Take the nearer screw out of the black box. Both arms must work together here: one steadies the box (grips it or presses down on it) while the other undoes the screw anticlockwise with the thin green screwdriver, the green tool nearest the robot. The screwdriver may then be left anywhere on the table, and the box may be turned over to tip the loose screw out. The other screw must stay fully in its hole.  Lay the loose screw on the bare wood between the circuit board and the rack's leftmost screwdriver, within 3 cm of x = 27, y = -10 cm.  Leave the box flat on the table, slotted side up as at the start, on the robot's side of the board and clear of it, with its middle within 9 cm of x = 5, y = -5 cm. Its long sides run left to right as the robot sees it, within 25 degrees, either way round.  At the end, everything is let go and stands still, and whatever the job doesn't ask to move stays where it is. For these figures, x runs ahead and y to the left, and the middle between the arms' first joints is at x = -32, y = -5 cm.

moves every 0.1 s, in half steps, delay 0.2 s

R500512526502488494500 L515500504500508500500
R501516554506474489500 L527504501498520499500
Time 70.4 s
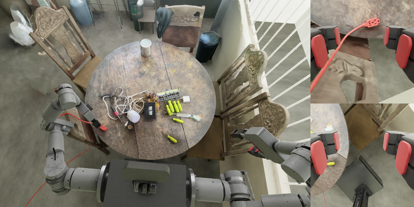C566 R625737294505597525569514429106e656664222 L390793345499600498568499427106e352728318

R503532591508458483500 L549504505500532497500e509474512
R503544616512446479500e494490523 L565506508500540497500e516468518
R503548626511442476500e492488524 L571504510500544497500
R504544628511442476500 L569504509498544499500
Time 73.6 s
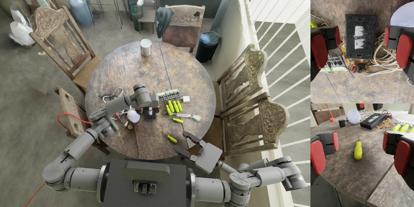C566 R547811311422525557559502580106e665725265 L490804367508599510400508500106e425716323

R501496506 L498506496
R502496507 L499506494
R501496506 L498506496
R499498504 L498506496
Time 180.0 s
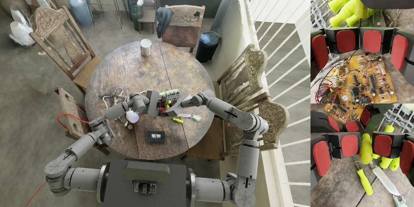C566 R526811374472592527570501571002e599671303 L522827383547587518474532409000e416740321

R501486498 L487476507
R500476500497500498499 L487486507
R500470500492500494499 L487494510
R499468502491500493499 L486498512500498500500
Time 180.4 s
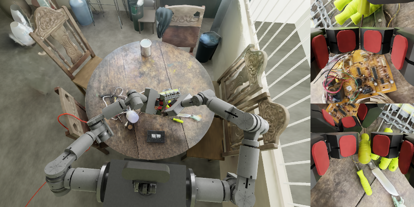C566 R526808375472592527571500571002e598670302 L519822384547587517474532409000e413739323

R498470499492500491499 L485500513
R498476499492500491499 L487504510
R497480498492500494499 L491506508503500500500
R497488498 L496506505
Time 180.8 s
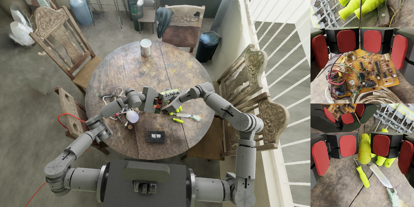C566 R527801376478595522571500571002e592669302 L516822386547587518475532409000e412738323

R501500496 L499500504
R501502498
hold
hold
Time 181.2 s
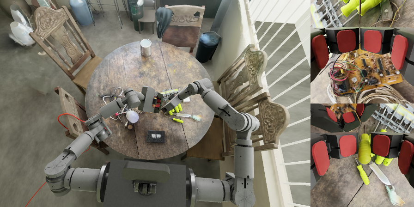C566 R526799376479596520571500571002e591669302 L515822388547586519475534409000e410739323

hold
R514490488503498502499 L496490499
R527482478508496506499 L490478497
R548474464513490515499 L487464495498498499500
R561474451517486521499 L482456494
R562486440519484525499 L483454492498500496500
R556498435521480529499 L486456489498500493500
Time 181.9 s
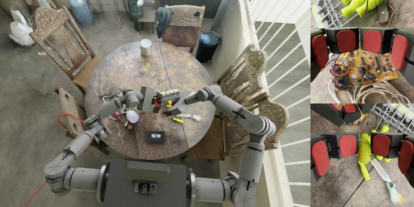C566 R532796368470592524566502575002e607665296 L513817386547586519476533409000e408738324

R554510431521478529499 L486456489498498493540
R555520426519476530499e680614402 L484454488498498496540
R548528423518476532499 L485454486497500495540
R545534423517478534499 L488454486496500492540
